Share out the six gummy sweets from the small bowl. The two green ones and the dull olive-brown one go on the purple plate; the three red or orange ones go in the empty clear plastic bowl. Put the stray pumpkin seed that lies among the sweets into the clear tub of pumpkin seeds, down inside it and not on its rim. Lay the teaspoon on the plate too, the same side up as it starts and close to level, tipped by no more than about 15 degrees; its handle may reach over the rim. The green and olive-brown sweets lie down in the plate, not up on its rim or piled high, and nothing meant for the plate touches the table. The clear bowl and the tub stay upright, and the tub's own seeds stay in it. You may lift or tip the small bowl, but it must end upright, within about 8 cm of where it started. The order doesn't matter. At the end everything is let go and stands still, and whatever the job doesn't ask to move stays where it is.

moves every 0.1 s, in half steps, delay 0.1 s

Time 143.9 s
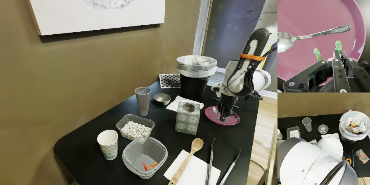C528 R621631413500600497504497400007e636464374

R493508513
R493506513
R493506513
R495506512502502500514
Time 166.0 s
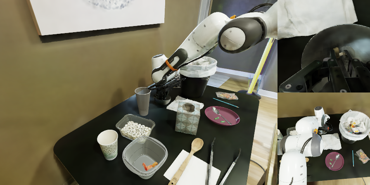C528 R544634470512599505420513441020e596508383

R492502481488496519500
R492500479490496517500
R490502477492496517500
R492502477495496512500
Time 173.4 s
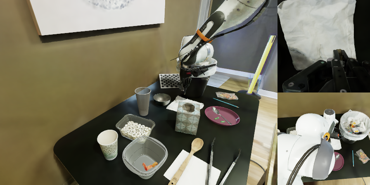C528 R578607453500600499428500430009e620468372

R675506388500480502491
R660530398500482502491
R646552409500484502491
R606572431502488502491
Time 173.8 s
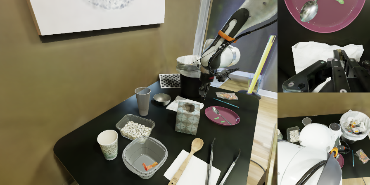C528 R604611439501600499435500424009e629460367

R571584451502492502491
R533580475
R507576491
R494562501
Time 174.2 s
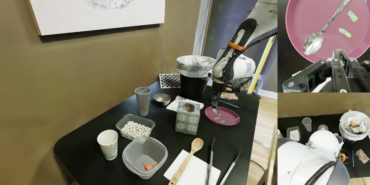C528 R617622431501600500438501421009e632462370

R489552507
R489538513
R490530517
R490522517
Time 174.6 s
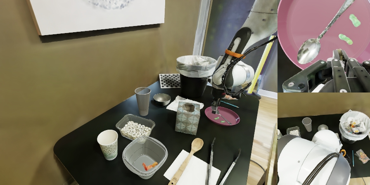C528 R617629429502600500439501421009e630466375

R492518517
R490516515
R490514515
R490510515
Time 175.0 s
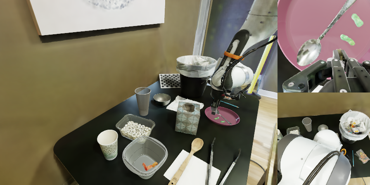C528 R617631429502600500439501421009e630467377

R491508513
R491508513
R491506513
R493506511500502504514
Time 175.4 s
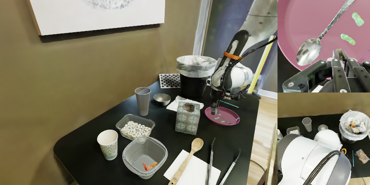C528 R616631430501600500439500421009e630468377

R497506510500502502510
R500504504498500502510
hold
hold
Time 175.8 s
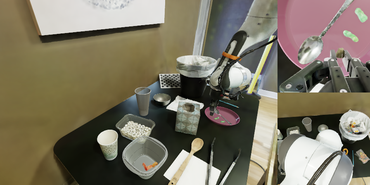C528 R616632432499600500438499421019e630469379

hold
R498498496
R498498496
R500496496
R500496496
R502498496
R500496498
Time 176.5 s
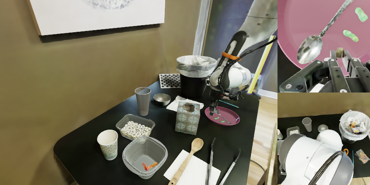C528 R615632431499600499438499421019e631469379

hold
hold
R500496500
hold
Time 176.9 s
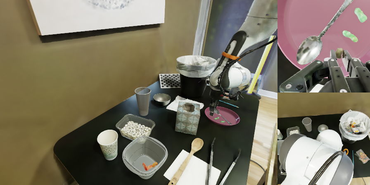C528 R615632431499600499438498421019e631469379

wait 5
R502486498
R502472498
R498432500502498500500
R494396499502494500500
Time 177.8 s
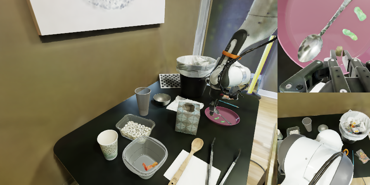C528 R615630432499600499438498421019e631467377

R469360509502474500500
R448336515502454500500
R410348529502424500500
R383372544502404500500
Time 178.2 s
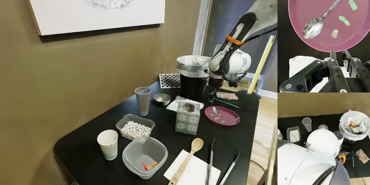C528 R609612435498600498450498414019e633459367

R361416558504388498495
R352454571504382498495
R349490579504378498500
R346512584502378498500
